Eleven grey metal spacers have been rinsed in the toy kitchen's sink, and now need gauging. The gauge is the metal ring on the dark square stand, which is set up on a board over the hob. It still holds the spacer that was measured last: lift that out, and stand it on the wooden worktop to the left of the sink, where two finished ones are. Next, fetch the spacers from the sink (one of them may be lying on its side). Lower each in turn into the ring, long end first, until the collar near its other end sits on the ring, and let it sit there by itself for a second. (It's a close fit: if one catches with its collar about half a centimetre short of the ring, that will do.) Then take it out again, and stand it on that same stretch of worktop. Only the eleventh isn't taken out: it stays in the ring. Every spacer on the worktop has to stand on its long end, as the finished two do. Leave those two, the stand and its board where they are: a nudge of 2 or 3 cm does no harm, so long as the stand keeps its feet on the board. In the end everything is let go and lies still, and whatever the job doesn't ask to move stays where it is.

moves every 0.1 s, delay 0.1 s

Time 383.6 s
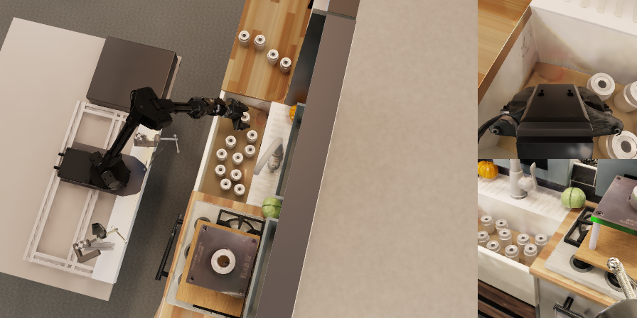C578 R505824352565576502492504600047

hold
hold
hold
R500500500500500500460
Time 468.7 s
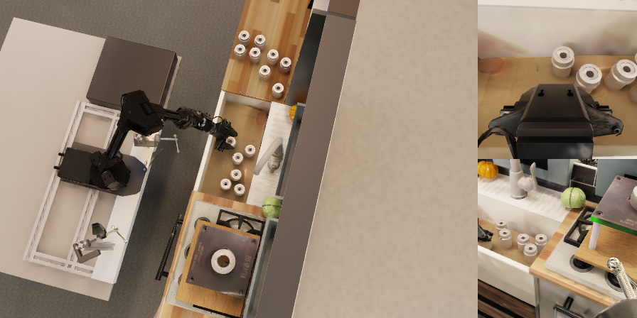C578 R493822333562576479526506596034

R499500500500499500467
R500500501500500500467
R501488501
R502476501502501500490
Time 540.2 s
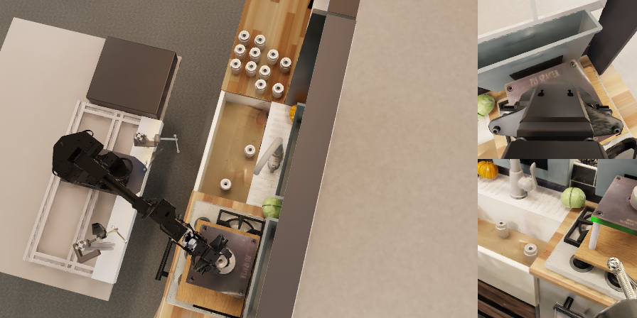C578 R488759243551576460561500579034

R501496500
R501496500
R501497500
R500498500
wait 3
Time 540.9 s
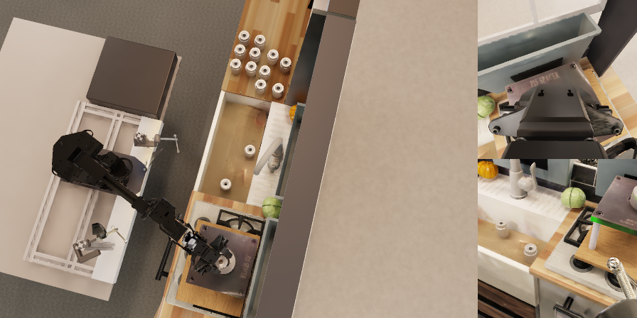C578 R488759243552576460561500579034

hold
R501503502500499500490
R503507503499498498490
R502511504500499499490
R499515504502500502490
R498516503503500503490
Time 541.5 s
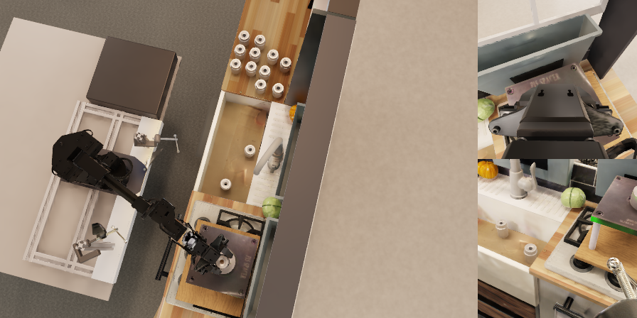C578 R488760243554574459561500580034

R499517504503499504490
R499519504503500504490
R499522503503500503490
R498525504503500503490
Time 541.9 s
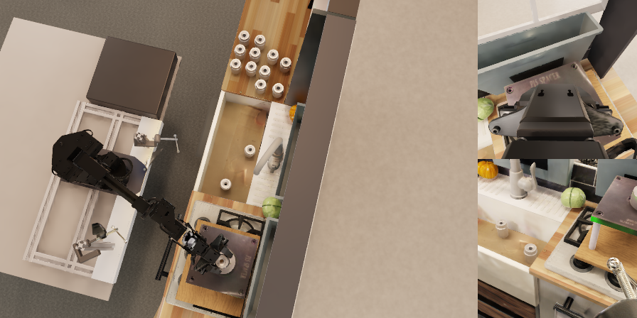C578 R489761243555573459561500579034

R497528505504500504490
R496530506504500505490
R496530505504500506490
R496522505504500505490
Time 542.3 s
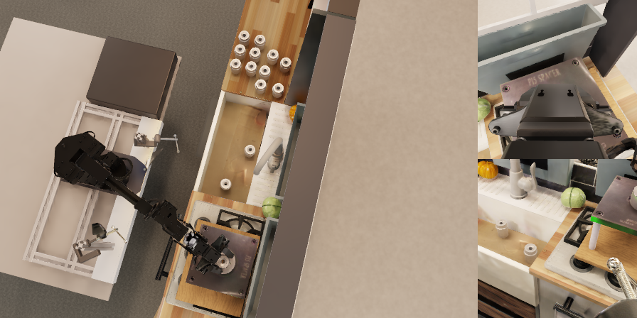C578 R489766243555572458561499579034

R496516505503499505490
R496514505503499505490
R497514505503499504490
R496514504503499504490
R497514505503500504490
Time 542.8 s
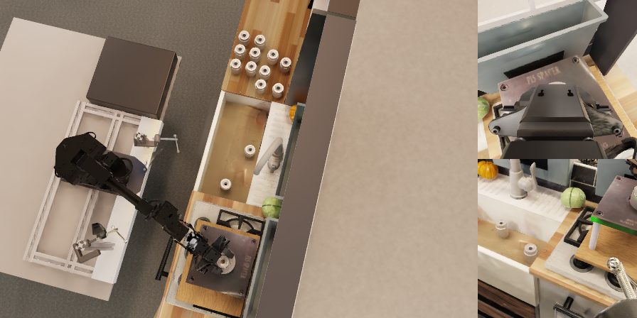C578 R489768243555573458562499579034

R497512504503500504490
R497509504502499503490
R497508503502499503490
R498506503
R498507503502500502490
R498506503
R498507503502500503490
R498507503502500502490
R498506503
R498505503
R498506502
R498506503
R498505503
R498506502502500502517
R498506503502500502517
R498506503501500502515
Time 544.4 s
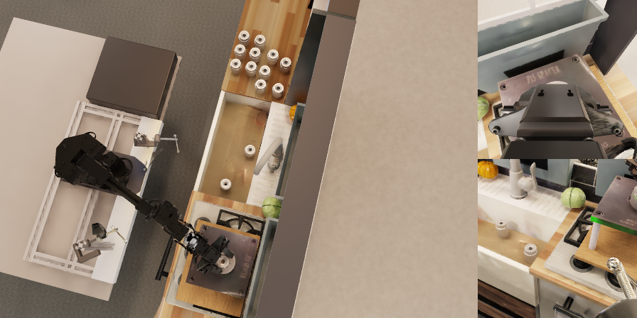C578 R488768243554574459561499579041

hold
hold
hold
hold
R503495496
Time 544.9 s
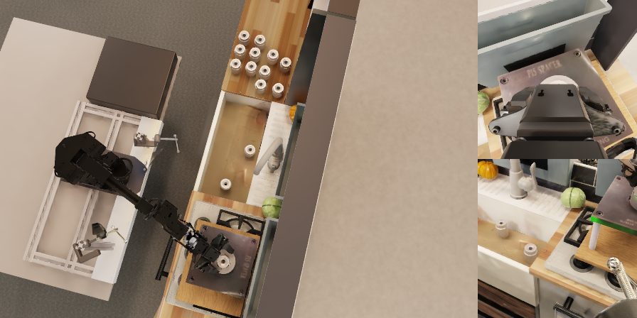C578 R488769244553575460561499579049

R505490494500500498500
R505491495500500499500
R505493495501501499500
R504495496
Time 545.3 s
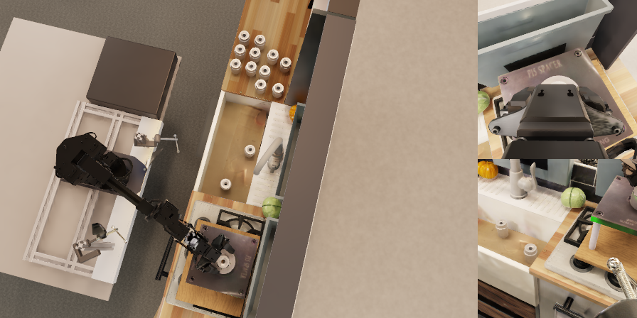C578 R488769244552576461561499580049

R503496496501501500500
R503494496
R503494496
R503494497
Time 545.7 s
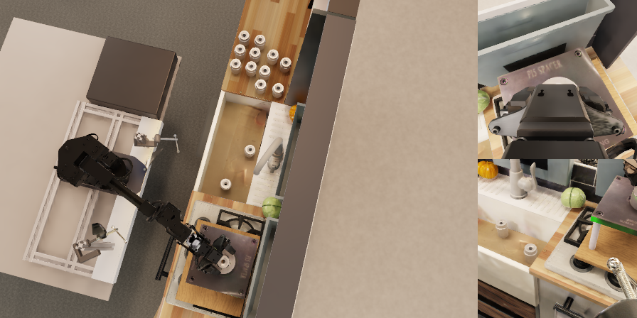C578 R489769244551578462561499580049

R503495497
R502496497
R501497498
R500496499
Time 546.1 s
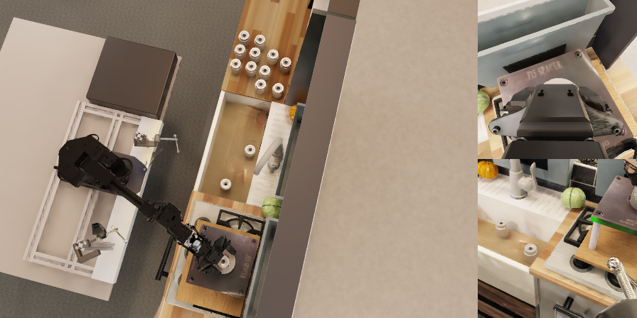C578 R489769243551577462561499580049

R500497499
R500498499
R500498499
R500498499
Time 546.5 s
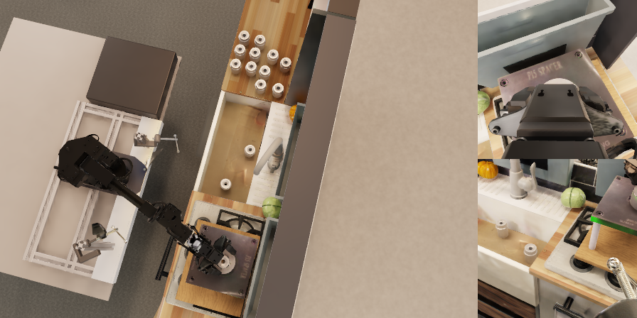C578 R489769243551578463561499579049

hold
R500499500499500500460
R500499500500500500460
R500499499500500500464
R501499501500500500467
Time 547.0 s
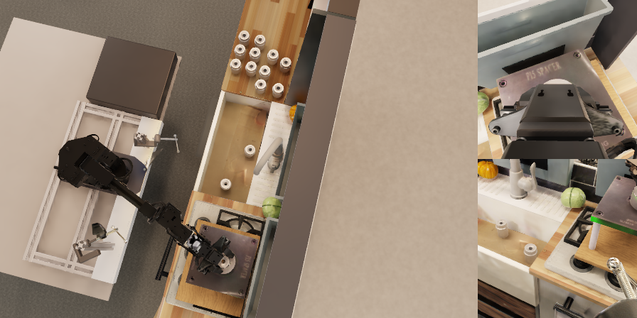C578 R489769243551577462561499579034

R500499500500500500467
R500500501500500500467
R501489500499499499490
R502477500498499498490
R502473500
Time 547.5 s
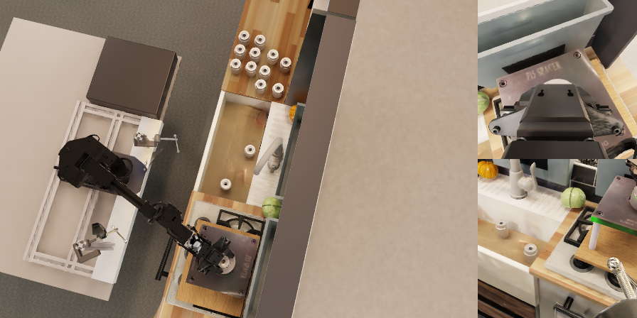C578 R489768243550579463561499579034

R502469501497499498490
R502466504496498498490
R502467507497498498490
R505475529497494497490
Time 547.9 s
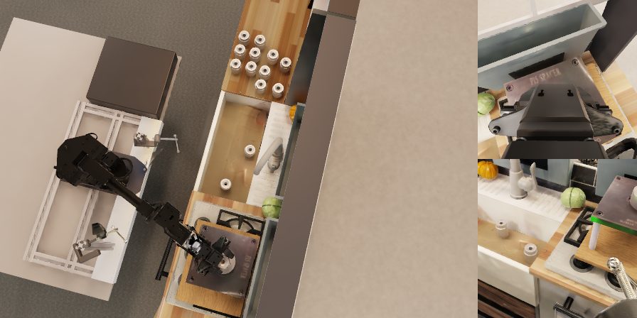C578 R489760243549579464561499579034

R508484547498492497490
R511496567498487497490
R514507578498483498490
R513511580498480498490
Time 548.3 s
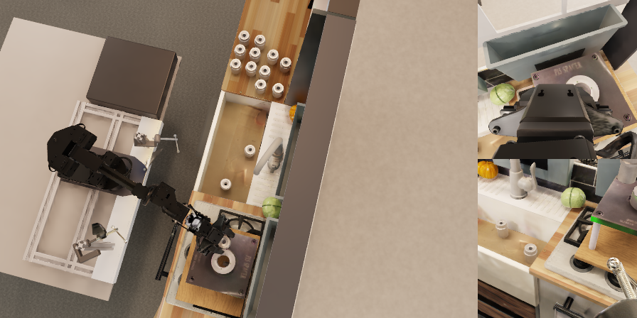C578 R490759262553578468553499585034

R512512580499479498490
R511512580499478497490
R511513580499477497490
R510514581499477497490
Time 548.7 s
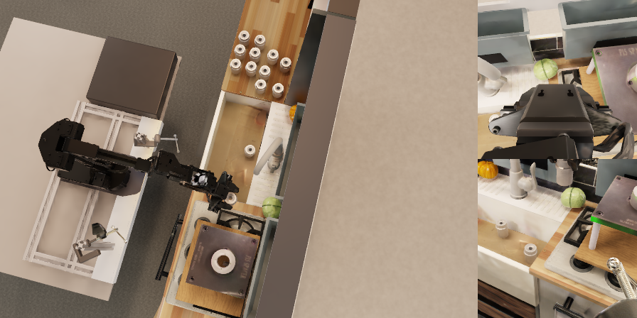C578 R494766285559578479534499594034

R509514581499476497490
R508518581499475499490
R507519581499476499490
R506520581500477499490
